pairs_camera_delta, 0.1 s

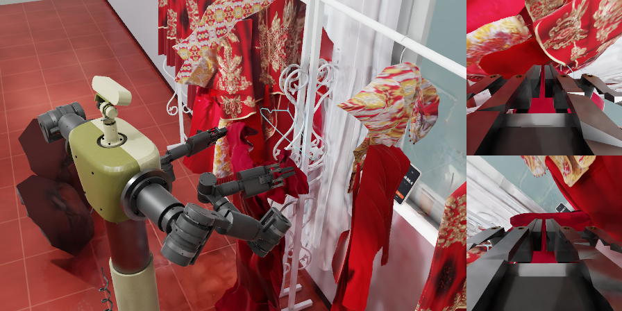R 209 59 1871, 90 -23 37, 26 96 -3, 6. L -44 -101 2185, 69 -34 64, 32 -65 -69, 6. Base. Camera 2298, 0 -83 -56

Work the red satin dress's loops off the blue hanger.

R: position x=+7 y=+1 z=+5 rotation rx=+1.8 ry=-0.4 rz=+1.2 grip=-6 | L: position x=+8 y=+0 z=+9 rotation rx=-0.5 ry=+1.0 rz=-0.3 grip=-6 | base forward=+0 left=+0 turn_left=+0.0
